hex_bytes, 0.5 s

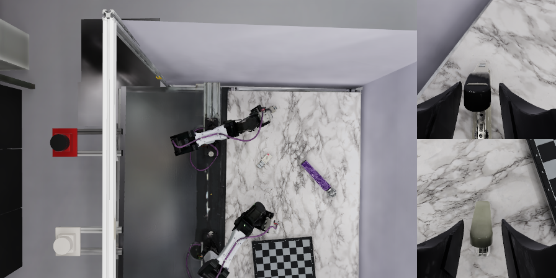R 234 1887 -394, 77 62 -18, -22 -1 -97, 49. L 230 1874 139, 81 35 47, 50 0 -87, 48. Camera 1995, -3 100 0, 100 3 0

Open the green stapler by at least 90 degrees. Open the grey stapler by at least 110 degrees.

800800800800800800CEB8127FE80080D810805D2F
